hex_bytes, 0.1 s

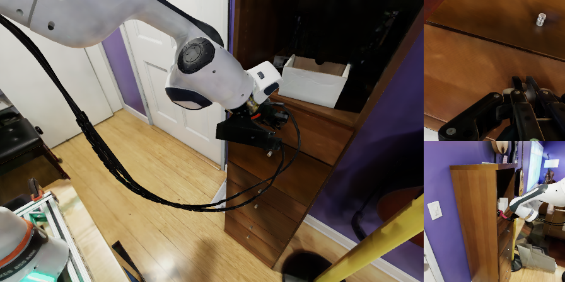R 170 388 456, 60 74 32, -73 32 61, 12. Camera 318, -2 70 72, 100 3 0

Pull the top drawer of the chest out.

8677FE7B07F77FE813FFF
